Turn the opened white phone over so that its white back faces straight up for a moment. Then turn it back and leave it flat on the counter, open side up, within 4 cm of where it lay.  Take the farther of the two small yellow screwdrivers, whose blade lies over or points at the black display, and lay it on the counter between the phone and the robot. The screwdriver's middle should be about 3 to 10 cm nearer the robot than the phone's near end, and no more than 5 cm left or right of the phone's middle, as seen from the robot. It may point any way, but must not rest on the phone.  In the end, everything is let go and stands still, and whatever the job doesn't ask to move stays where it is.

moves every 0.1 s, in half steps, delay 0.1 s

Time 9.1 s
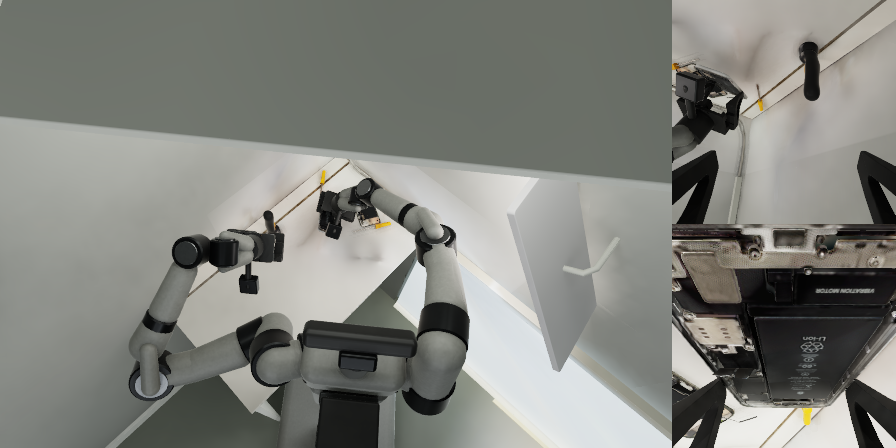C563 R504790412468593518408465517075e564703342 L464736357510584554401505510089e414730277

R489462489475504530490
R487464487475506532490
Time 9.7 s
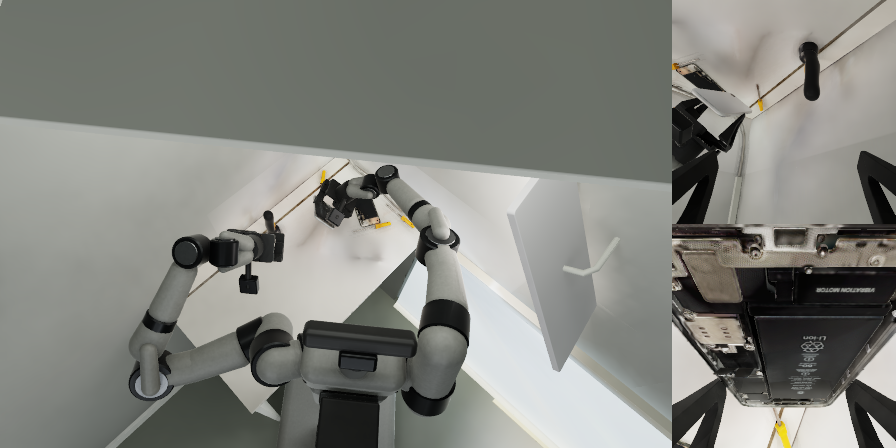C563 R498777407438579498425442532075e565707343 L464736357510584554401505510089e414730277

R480466478475502530490
R486468481475504530490
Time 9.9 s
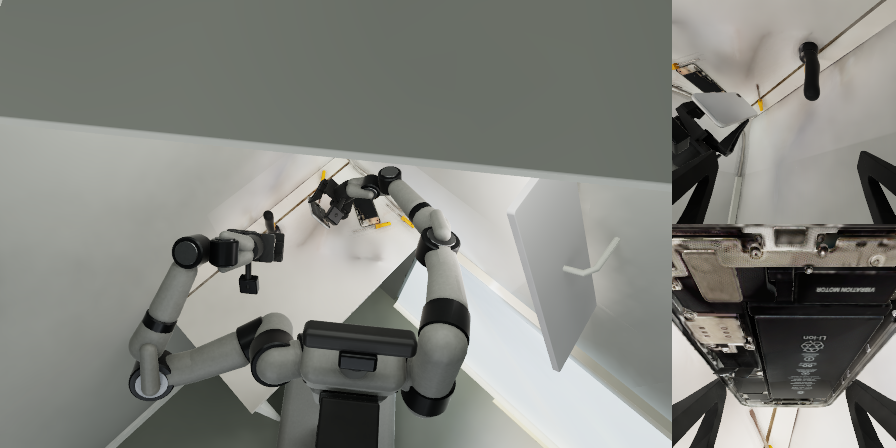C563 R494773405429570491432436537075e566709343 L464736357510584554401505510089e414730277

R482470480477504530490
R480470476477502532490
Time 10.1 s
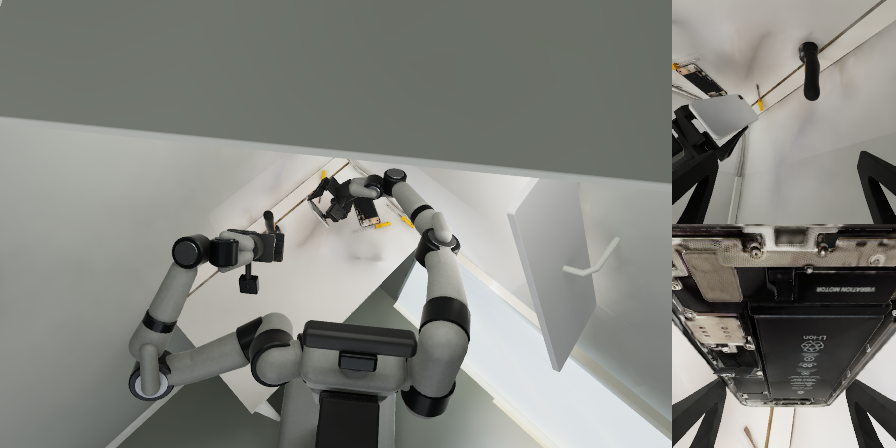C563 R493770403422561487440433544075e566711343 L464736357510584554401505510089e414730277

R480466476477502532490
R480466476477502532490
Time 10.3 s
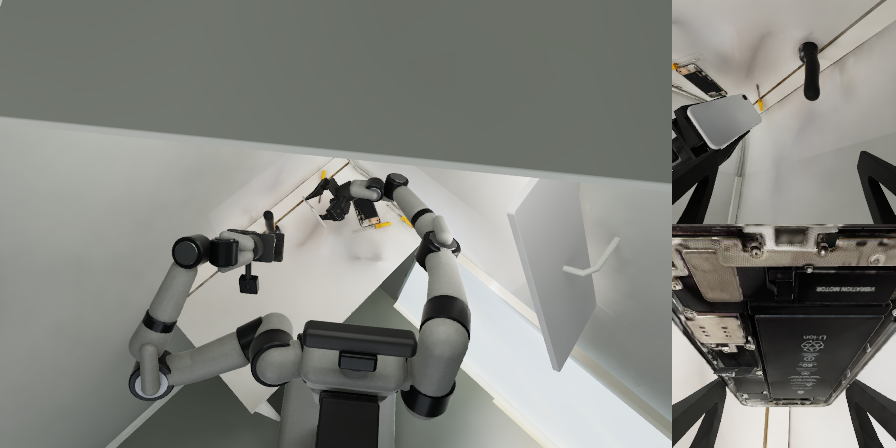C563 R490766401415550484449430550075e567714343 L464736357510584554401505510089e414730277

R480468474477500532490
R480470476477502534490
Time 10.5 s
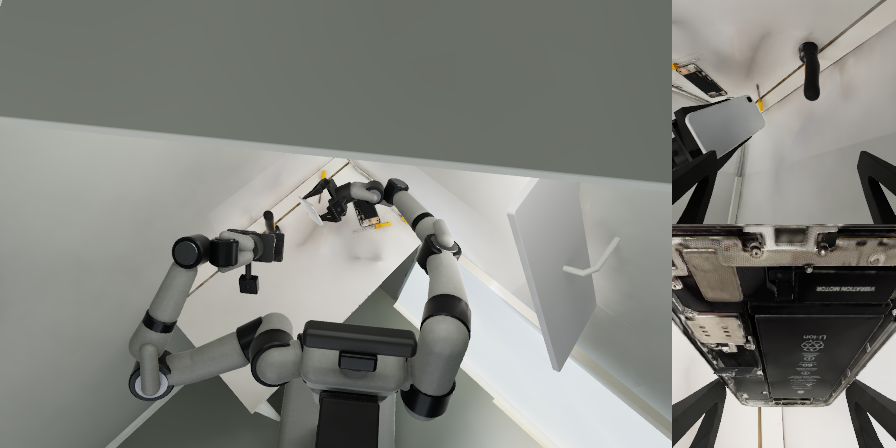C563 R488763399410539480457429556075e568717342 L464736357510584554401505510089e414730277

R482470478477502534490
R484472475479500532490
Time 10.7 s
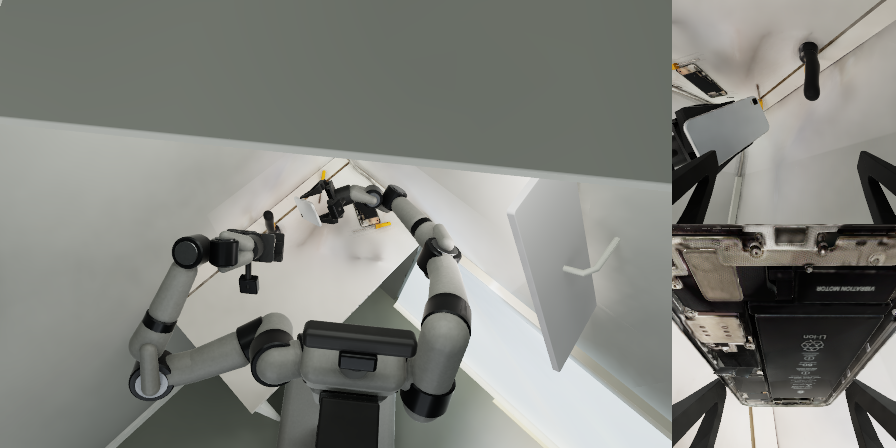C563 R486760396406526479467430563075e569721341 L464736357510584554401505510089e414730277

R484472477479500532490
R484470477479500534490
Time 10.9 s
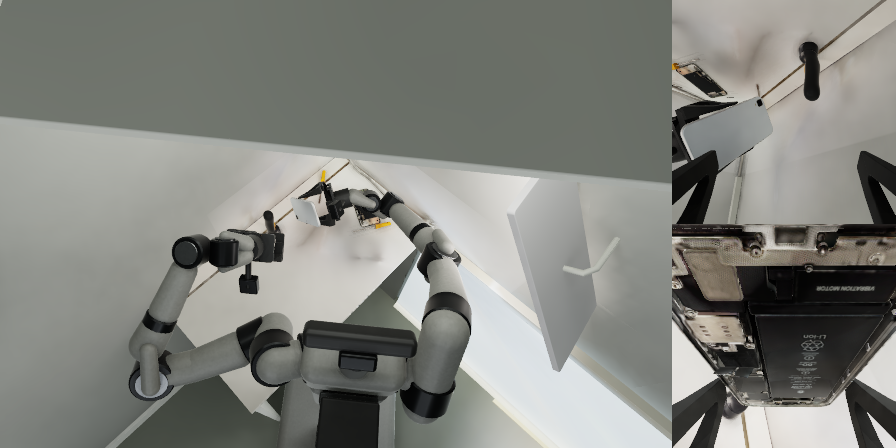C563 R484757394403513478475431568075e570725340 L464736357510584554401505510089e414730277

R484472479477500534490
R486474479477500534490
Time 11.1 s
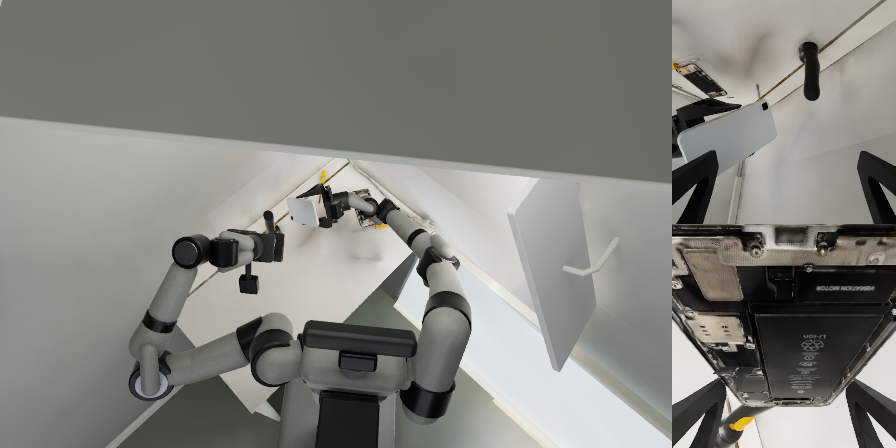C563 R482754392403500477483434574075e570729339 L464736357510584554401505510089e414730277

R486474479479500534490
R488472479479500536490
